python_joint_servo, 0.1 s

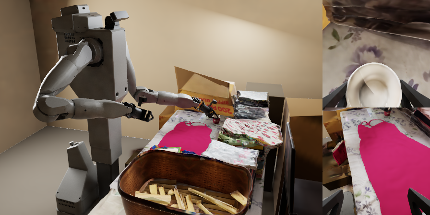R joints -13 -68 55 131 -39 -15 14, 336 -52 270, 25 84 -48, 96 -28 0, 81. L joints 13 13 28 -60 0 23 9, 636 638 57, 74 34 -57, 42 -91 0, 63. Camera 1041 -1637 961, -34 88 -34, 93 36 0
right.servo_j([-0.220, -1.186, 0.958, 2.280, -0.682, -0.262, 0.236])
right.gripper.move(0.081)
left.servo_j([0.230, 0.230, 0.497, -1.053, -0.003, 0.400, 0.153])
left.gripper.move(0.063)

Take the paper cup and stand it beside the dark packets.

right.gripper.move(0.082)
